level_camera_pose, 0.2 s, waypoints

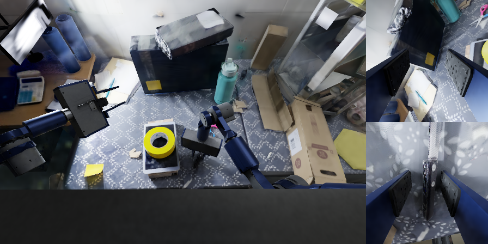R 74 764 302, 0 100 0, 94 0 -33, 39. L -231 474 410, 52 41 75, 32 72 -61, 49. Base. Head 0 57. Camera 776, 0 84 54, 100 0 0
R518691326500600500594500467039 L442618352552541575532572439049 B500500500 E500500

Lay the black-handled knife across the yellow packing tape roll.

R518691326500600500594500467040 E500499
